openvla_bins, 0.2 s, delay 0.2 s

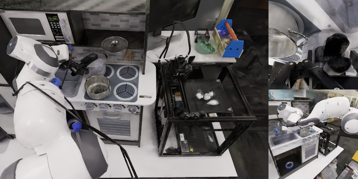R -260 -103 936, 43 14 89, -73 -53 44, 69. Camera 1249, 1 -64 -77

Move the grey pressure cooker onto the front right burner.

128 128 128 128 128 128 199
